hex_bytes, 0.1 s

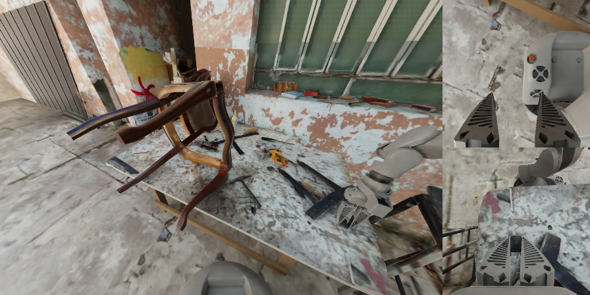R 530 605 284, -11 98 -16, -89 -2 46, 28. L -305 895 -56, 0 100 9, 100 0 0, 119. Base. Camera 653, 0 58 81, 100 0 0

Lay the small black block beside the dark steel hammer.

8AB8FC7F77BB87285CFFF800800800800800800029800800800
